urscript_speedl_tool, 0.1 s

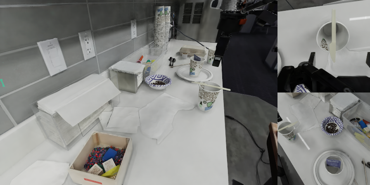R 293 195 502, -2 100 2, -54 1 -84, 89. Camera 413, -1 54 84, 100 1 0

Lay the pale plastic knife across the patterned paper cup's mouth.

speedl(in_tool([-0.001, 0.004, 0.000, 0.03, -0.03, -0.01]), a=5)
rq_move(0)
